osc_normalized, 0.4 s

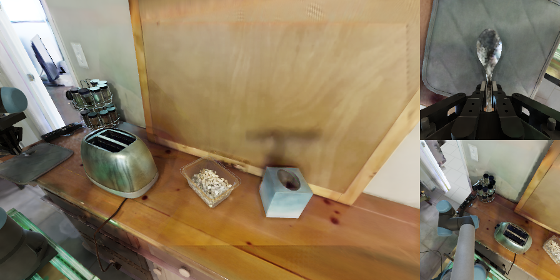R 204 358 59, 0 1 -100, -90 -44 0, 7. Camera 53 -570 533, 75 33 -57, 44 -90 5

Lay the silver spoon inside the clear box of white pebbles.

[0.378, -0.154, 0.095, 0.003, -0.003, -0.178, 1.00]
